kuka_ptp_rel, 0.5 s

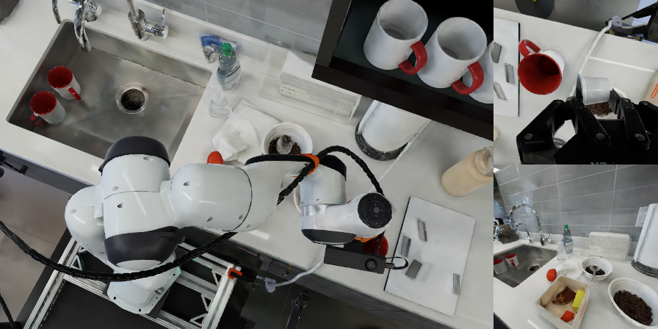R joints -12 5 -49 -130 8 134 -81, 260 -458 185, 2 0 -100, -22 97 0, 39. Camera -8 -307 1401, 27 12 -96, 41 -91 0

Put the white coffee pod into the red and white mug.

PTP_REL {A1 -6.68, A2 8.40, A3 3.11, A4 9.44, A5 6.50, A6 -3.62, A7 -5.92}
GRIP(0.0)
